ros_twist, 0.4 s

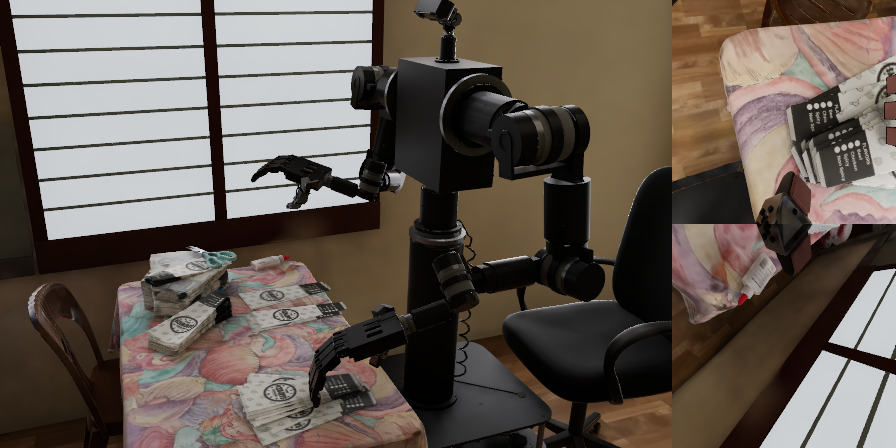R 353 -473 239, 93 1 -38, 1 -100 0, 117, tips -37 84 168, 68 210 227, 65 238 202, 65 258 170. L 404 400 60, 16 -81 -56, -72 -48 49, 117, tips -32 -92 163, 54 -217 211, 49 -243 186, 46 -261 153. Camera 947 1677 957, -32 -88 -34, -94 34 0

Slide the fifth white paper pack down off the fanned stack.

right_twist: {linear: {x: 0.000, y: 0.000, z: 0.000}, angular: {x: 0.00, y: 0.00, z: 0.00}}
right_gripper: {position: 0.117}
right_thumb: {thumb_x: 0.000, thumb_y: 0.000, thumb_z: 0.000}
right_index: {index_x: 0.000, index_y: 0.000, index_z: 0.000}
right_middle: {middle_x: 0.000, middle_y: 0.000, middle_z: 0.000}
right_ring: {ring_x: 0.000, ring_y: 0.000, ring_z: 0.000}
left_twist: {linear: {x: 0.003, y: -0.009, z: 0.002}, angular: {x: 0.00, y: 0.00, z: 0.00}}
left_gripper: {position: 0.117}
left_thumb: {thumb_x: 0.000, thumb_y: 0.000, thumb_z: 0.000}
left_index: {index_x: 0.000, index_y: 0.000, index_z: 0.000}
left_middle: {middle_x: 0.000, middle_y: 0.000, middle_z: 0.000}
left_ring: {ring_x: 0.000, ring_y: 0.000, ring_z: 0.000}
